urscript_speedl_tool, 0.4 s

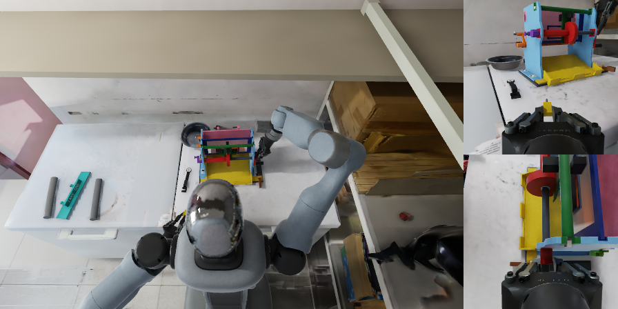R 123 1002 664, -26 97 1, -4 -2 100, 22. L -242 1137 419, 41 25 87, 90 2 -43, 16. Camera 1177, -1 83 56, 100 1 0

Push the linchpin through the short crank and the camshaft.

speedl(in_tool([0.000, 0.000, 0.000, 0.00, 0.00, 0.00]), a=5) # right
rq_move(255) # right
speedl(in_tool([0.005, -0.001, 0.007, -0.02, 0.02, 0.08]), a=5) # left
rq_move(255) # left
